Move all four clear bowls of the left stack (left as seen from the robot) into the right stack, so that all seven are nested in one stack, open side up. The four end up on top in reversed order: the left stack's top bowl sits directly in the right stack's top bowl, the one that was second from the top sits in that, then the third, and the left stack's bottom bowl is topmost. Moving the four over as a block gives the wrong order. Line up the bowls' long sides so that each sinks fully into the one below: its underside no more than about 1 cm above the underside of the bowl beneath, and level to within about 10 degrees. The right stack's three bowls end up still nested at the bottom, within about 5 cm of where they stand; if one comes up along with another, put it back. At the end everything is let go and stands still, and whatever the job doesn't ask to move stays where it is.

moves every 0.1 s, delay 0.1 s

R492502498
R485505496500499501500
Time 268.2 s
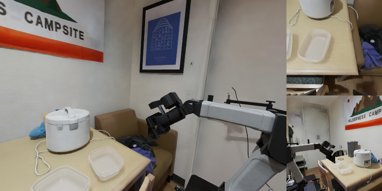C509 R517574386438564545558499581074

R471509494501498501491
R461514493500498501491
R457519494500499501500
R457518495500500501495
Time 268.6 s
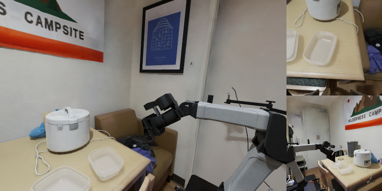C509 R509576383435563542554499584064

R457515496501500503491
R455513496502500503500
R466508499502501503500
R465508498502501503492
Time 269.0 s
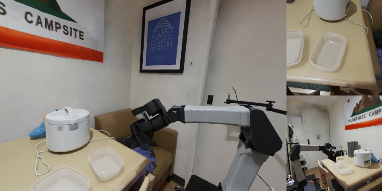C509 R494582379433562540550499587057

R463508498502501503493
R456512495501500503500
R466512496
R467514496500501502492
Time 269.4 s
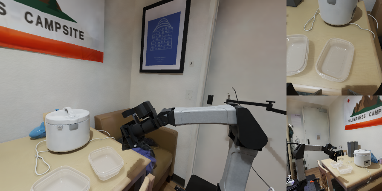C509 R484584378430560539548499587050

R465513496501501502492
R456513494502500503500
R465513494
R467515494501500501492
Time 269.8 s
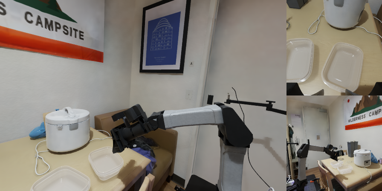C509 R473587375428558538547499588043

R466514495501500501492
R457515494501499502500
R467515494
R468518493500499501492
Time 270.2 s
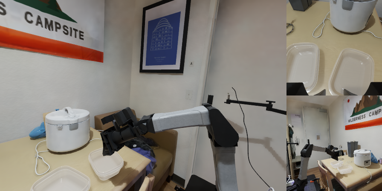C509 R462590373426556537544499590035

R466518493500500500493
R458518492501499501500
R467517492
R475523493500500500494
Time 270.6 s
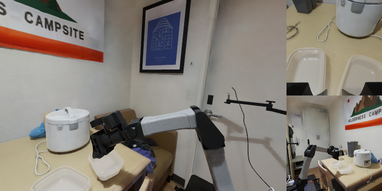C509 R450593370423554535541500591028

R480525496500500499494
R478525498
R480525497
R483523495500500499500
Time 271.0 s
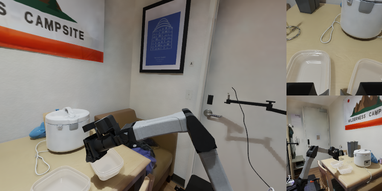C509 R444598369423553534540500591022

R488519496
R492518497
R495519499
R496521499
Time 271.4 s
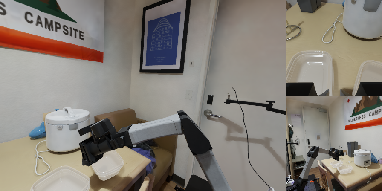C509 R442600369422553534540500592022

R497524498
R499529498500501497500
R500530498500501496500
R502530497499501496500
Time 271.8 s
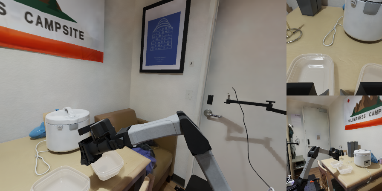C509 R440599369420550534540500592022

R503529497499501495500
R504529497499501494500
R504528497499501494500
R504528497499501494500
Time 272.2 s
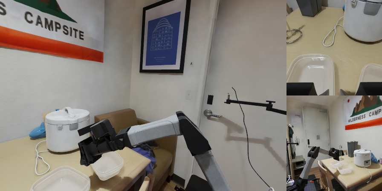C509 R439600369420549534540501592022

R505525497499501495500
R505518498499501496500
R503507500
R500498501
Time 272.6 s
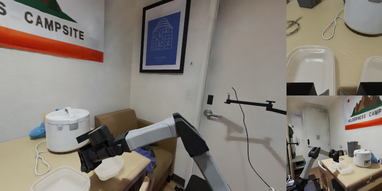C509 R441607368423554534540499592022

R499495501
R499495501
R499495501
R499495501
R499495501
R499495501
R499495501
R499496501
R499496501
R499501500
R498505499
R498508498
R498508498
R499512498
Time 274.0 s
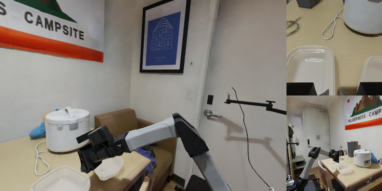C509 R440607368423553535541499591022

R500516497
R500520496
R501524496
R502526496
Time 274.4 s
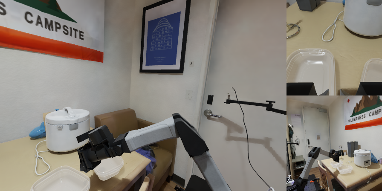C509 R439607368422551535541500591022

R503525496500501497500
R504522496500501497500
R503519496
R503518496
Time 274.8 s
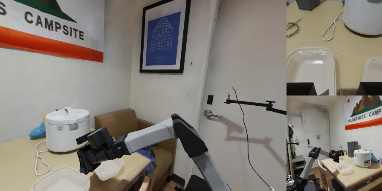C509 R439608368422552535541500591022

R503518497
R503517497
R503513498
R501505499
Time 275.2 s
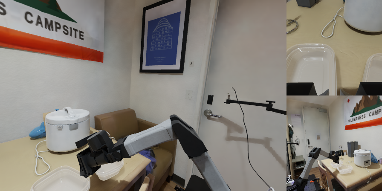C509 R440612367423553535541499591022

hold
R499496501
R499496500
R499496500
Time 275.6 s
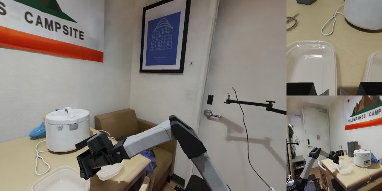C509 R440614367423554535541499591022

R500497500
R500497500
R500497500
R500497500
R500497500
R500497500
R500497500500500500478
R500497500500500500478
R500498500500500500491
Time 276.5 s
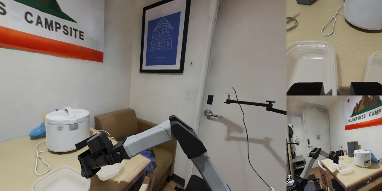C509 R440614367423554535541499591009

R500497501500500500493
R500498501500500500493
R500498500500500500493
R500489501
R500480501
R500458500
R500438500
